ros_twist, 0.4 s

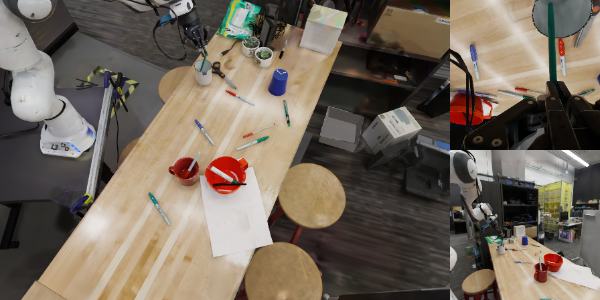R 538 214 192, 33 -45 -83, 79 62 -2, 6. Camera 548 -640 1023, 4 45 -89, 100 -8 1

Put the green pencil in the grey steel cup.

twist: {linear: {x: -0.009, y: 0.011, z: -0.078}, angular: {x: 0.00, y: 0.00, z: -0.01}}
gripper: {position: 0.000}
